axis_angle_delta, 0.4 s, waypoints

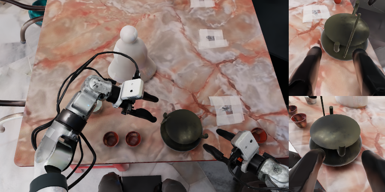R 216 -206 446, 65 63 -43, 69 -72 0, 42. L 310 -45 449, -17 -85 -50, -98 18 2, 42. Camera 76 -11 1059, 41 -1 -91, -3 -100 0

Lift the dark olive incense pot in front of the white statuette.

right position: 1.5 1.6 -2.5; rotation: -0.03 1.00 0.01 0.5; gripper: 3.0
left position: -0.4 -1.7 -1.6; rotation: -0.71 -0.71 0.00 0.3; gripper: 1.6
